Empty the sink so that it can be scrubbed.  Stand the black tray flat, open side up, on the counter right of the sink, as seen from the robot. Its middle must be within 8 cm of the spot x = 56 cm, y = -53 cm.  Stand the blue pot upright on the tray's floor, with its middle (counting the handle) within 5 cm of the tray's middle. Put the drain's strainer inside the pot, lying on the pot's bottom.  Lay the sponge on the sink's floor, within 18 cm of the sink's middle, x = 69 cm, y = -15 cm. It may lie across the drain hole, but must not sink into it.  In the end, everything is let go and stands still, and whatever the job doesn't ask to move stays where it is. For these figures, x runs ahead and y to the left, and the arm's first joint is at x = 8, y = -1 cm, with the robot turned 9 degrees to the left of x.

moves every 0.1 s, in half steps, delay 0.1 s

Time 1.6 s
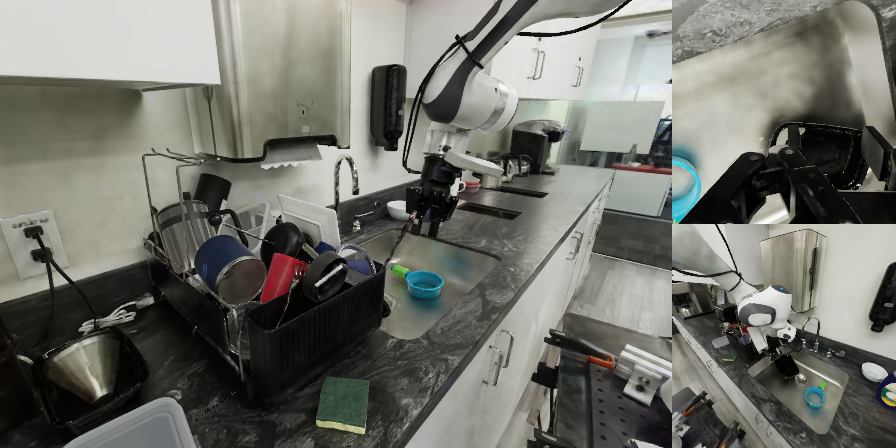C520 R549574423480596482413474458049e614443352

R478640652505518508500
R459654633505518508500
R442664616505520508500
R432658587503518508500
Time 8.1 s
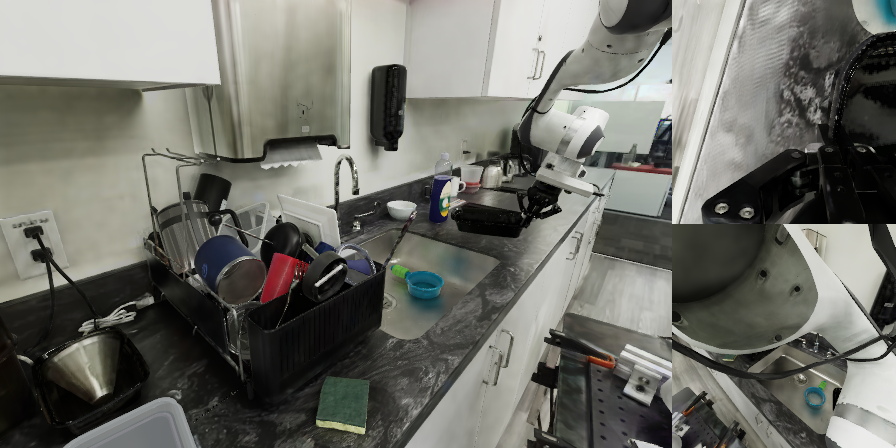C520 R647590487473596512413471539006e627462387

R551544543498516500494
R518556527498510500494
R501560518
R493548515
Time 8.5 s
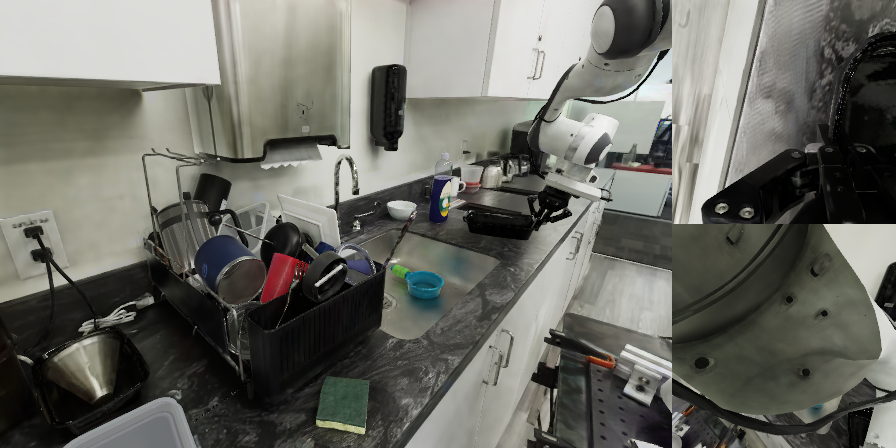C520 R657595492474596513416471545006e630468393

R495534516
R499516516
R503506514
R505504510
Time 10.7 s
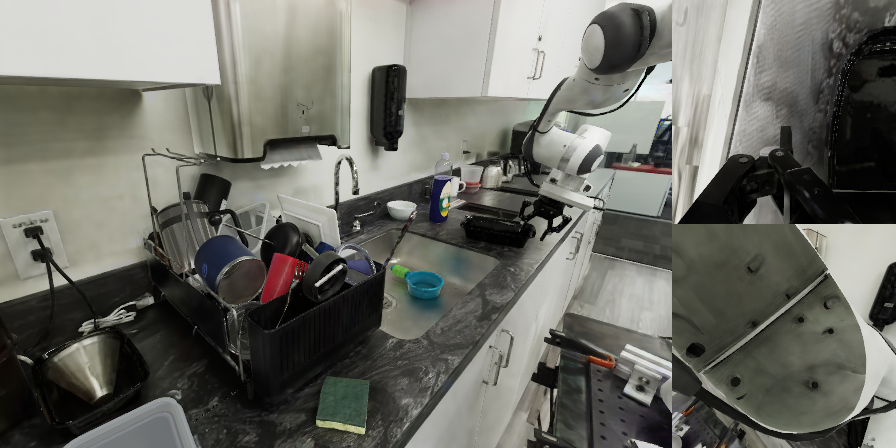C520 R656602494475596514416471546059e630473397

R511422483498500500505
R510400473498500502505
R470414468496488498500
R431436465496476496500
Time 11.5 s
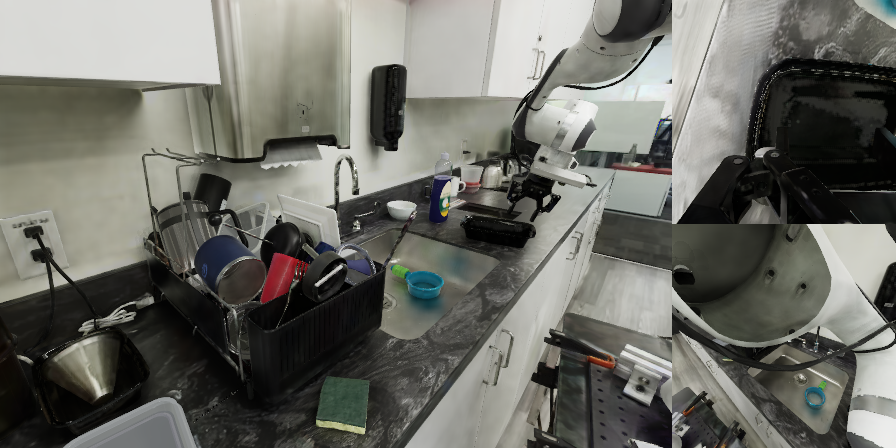C520 R644586493475596511409473533064e627463389

R318506476501444484500
R324504480503444484500
R328502481503444484500
R329502485503444484500
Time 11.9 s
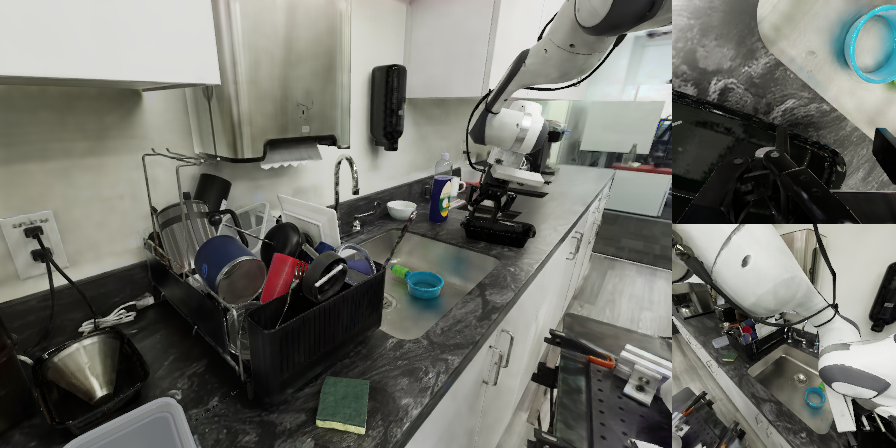C520 R609588490480598504402480502064e615462386

R329506493503444484500
R328512500503444482500
R343550515503440480500
R355588526501438480500
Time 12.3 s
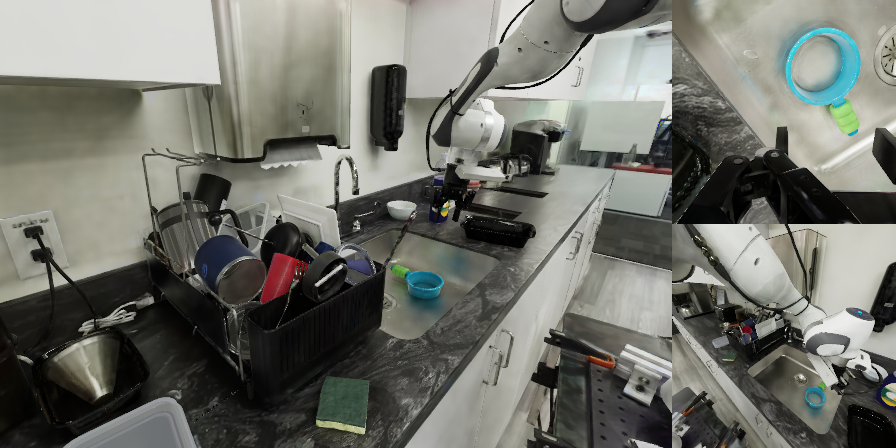C520 R583586487485599502404486476064e607463383

R393638543499438480500
R424676557499438478500
R456684561499446480500
R470678560499454482500
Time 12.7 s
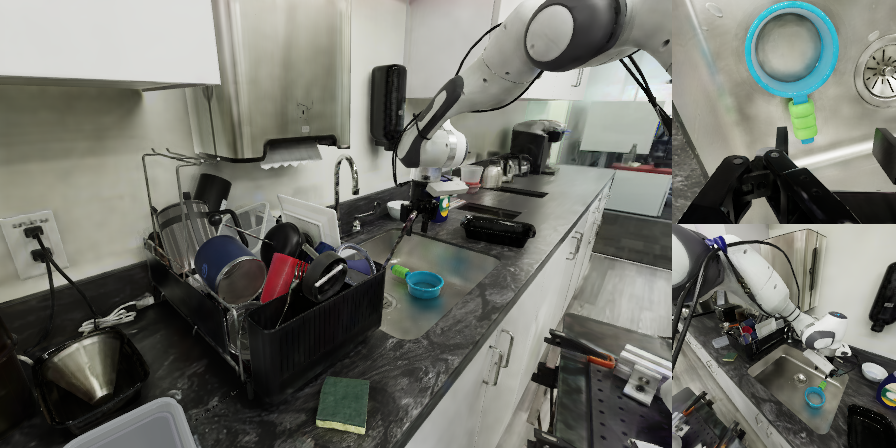C520 R561601489494600500416495445064e596477389

R483638549499468488500
R493602539498480494500
R498558528498488496500
R501530522498492498500
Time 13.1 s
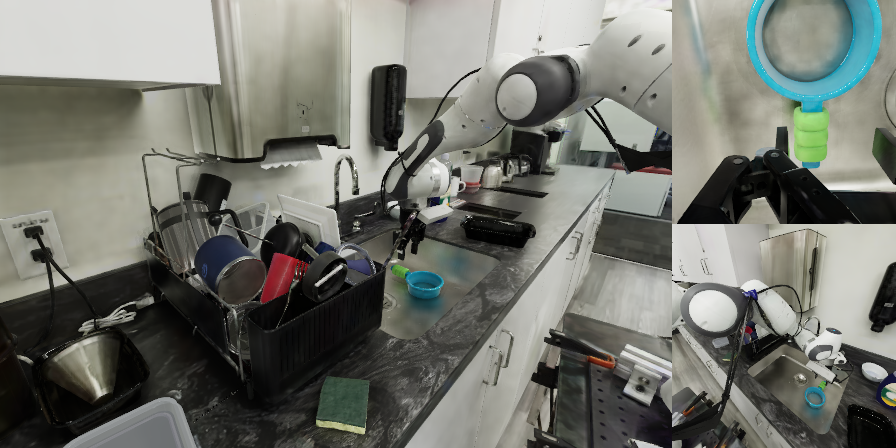C520 R558621494500600500425500434064e592495396

R503514514498494498500
R502512506496494498500
R504514502496496498500
R504516498496496496500
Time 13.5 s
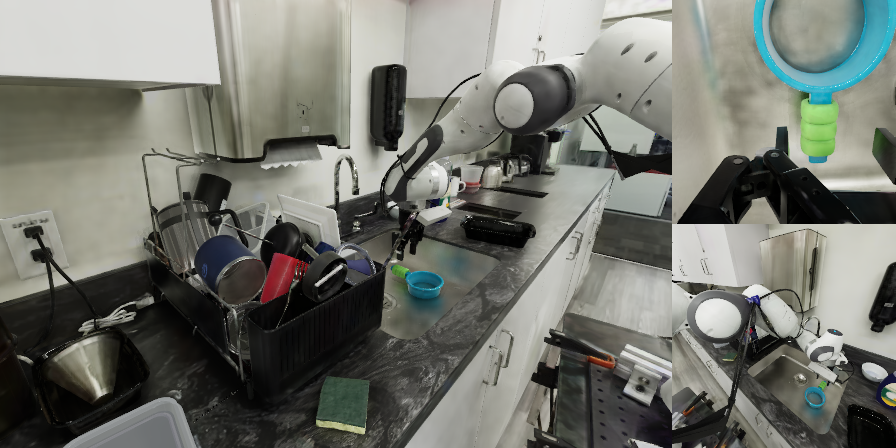C520 R558622496499600501426500433064e592498397

R506516500
R504514500
R502508502
hold
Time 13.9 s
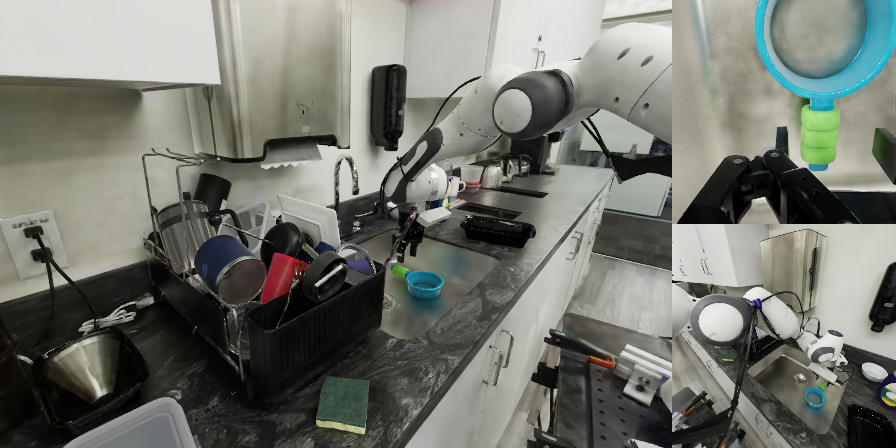C520 R558624496500600499427500432064e592499398

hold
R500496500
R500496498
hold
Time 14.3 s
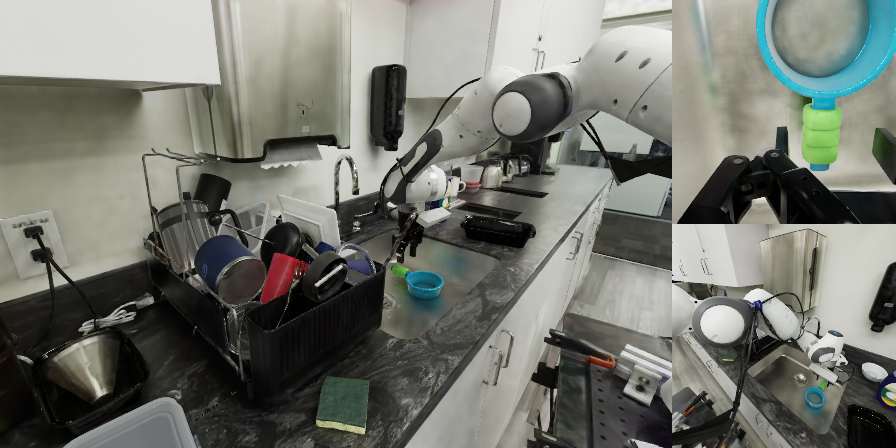C520 R558624496500600499427500432064e592501398

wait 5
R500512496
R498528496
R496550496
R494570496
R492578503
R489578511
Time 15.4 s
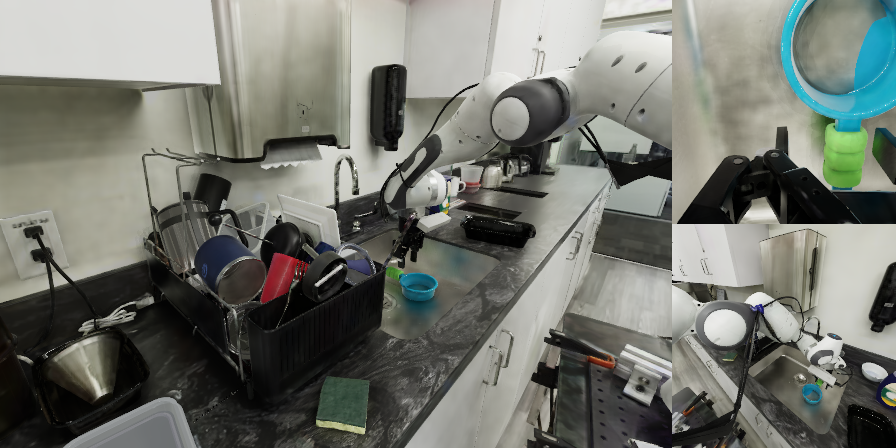C520 R559628494501600498427499432064e592502399

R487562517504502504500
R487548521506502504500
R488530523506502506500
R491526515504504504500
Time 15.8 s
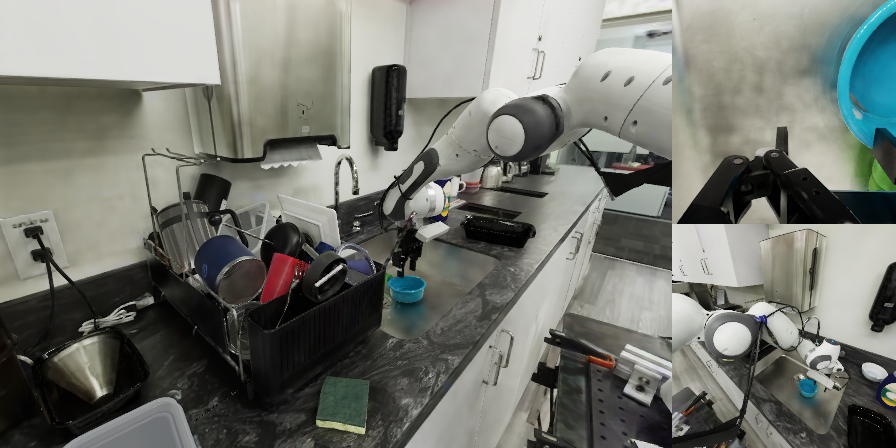C520 R558636494502600497428500431065e592509400

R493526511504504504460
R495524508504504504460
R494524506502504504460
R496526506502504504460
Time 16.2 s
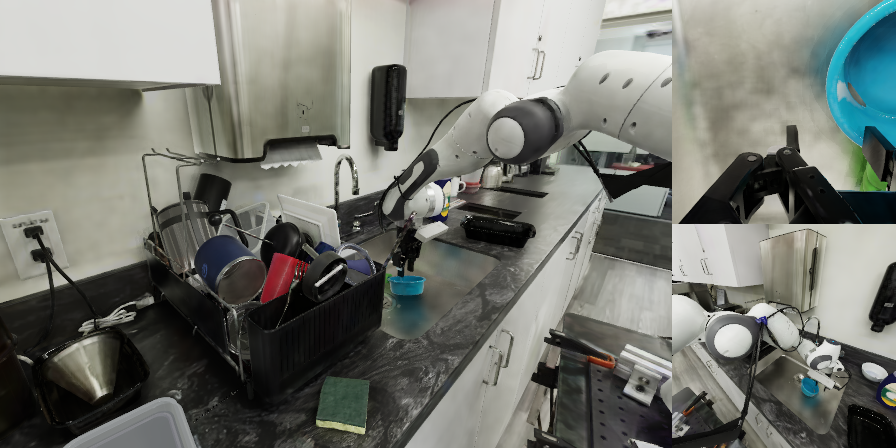C520 R558636495502600498428500431046e592510400

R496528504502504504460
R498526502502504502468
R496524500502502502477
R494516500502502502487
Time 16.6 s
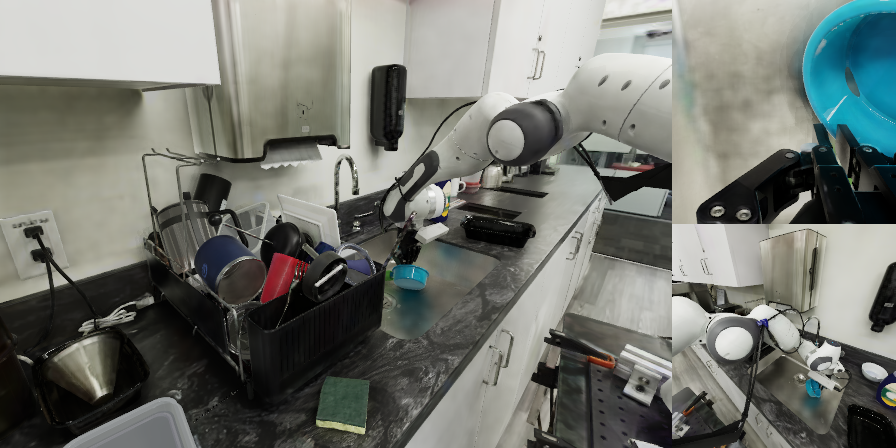C520 R558638495501600498427500431008e592511400

R490502507
R492496505
R494496502
R498496502
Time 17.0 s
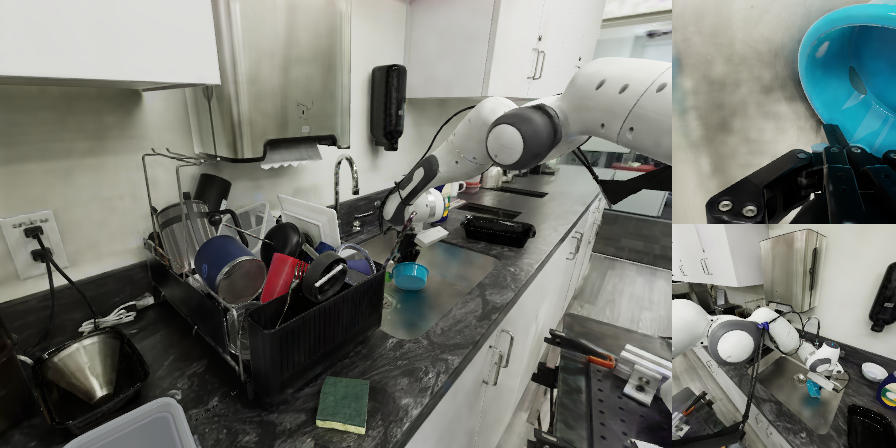C520 R558640495501600499427500432000e592513400

R500494502
R500494502
R500494502
R500494502
R500494502
R502496500
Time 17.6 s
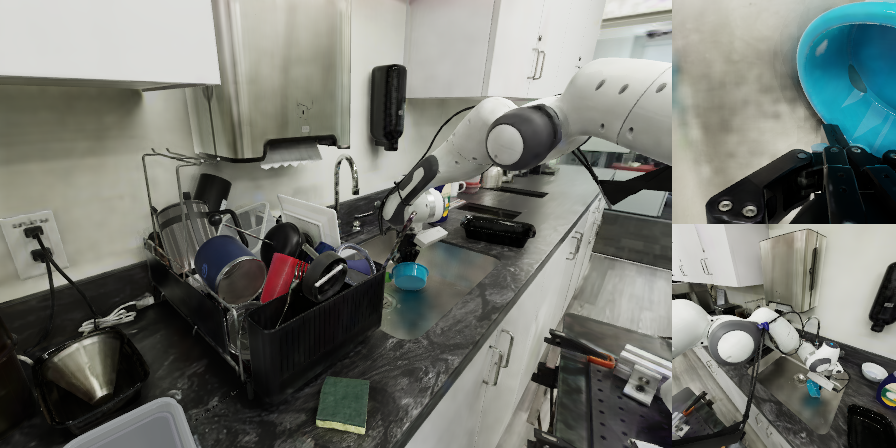C520 R557640496500600499427500432000e592513400

R502496500
R502496500
R502496500
R502486498
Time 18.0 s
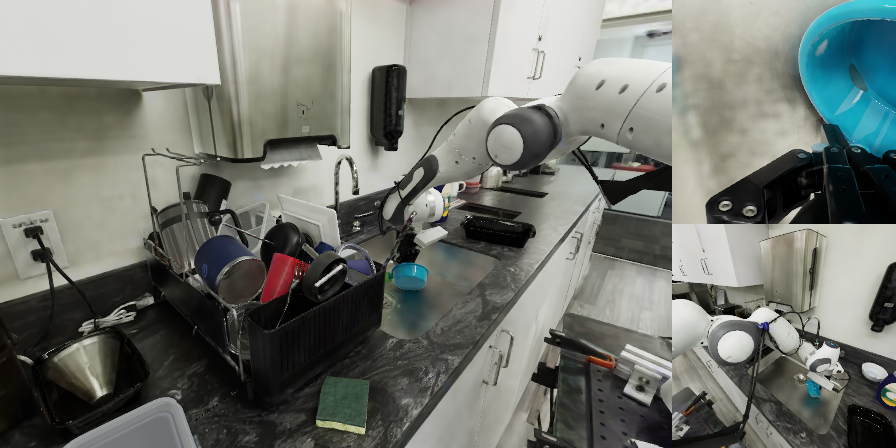C520 R557640496500600499427500432000e592513400

R502476498
R504466496
R504460494
R507456489
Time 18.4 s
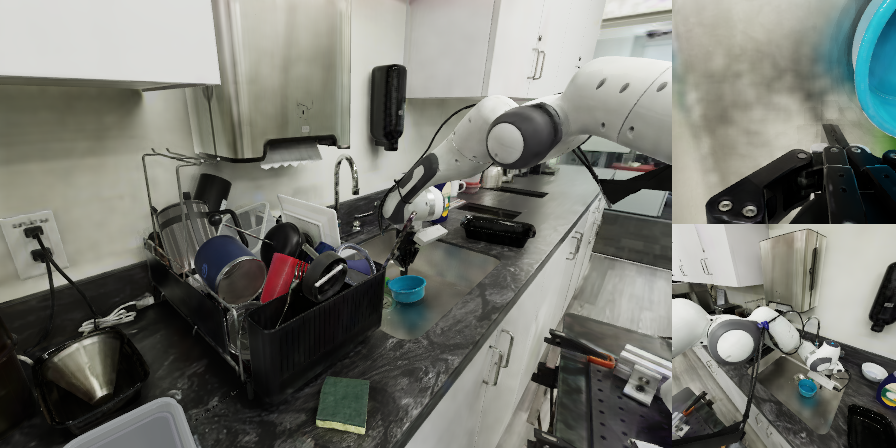C520 R557638497500600500427500432000e592512400

R511456483
R511448481
R511442479
R511438479496498496500
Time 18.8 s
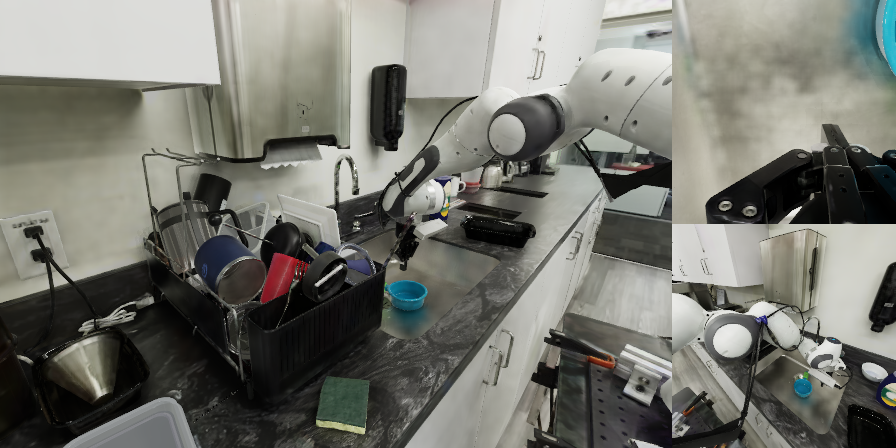C520 R556634498499600501426500433000e593509400

R510438477494498496500
R512454473494498494500
R514470473494496494500
R514484471494496494500
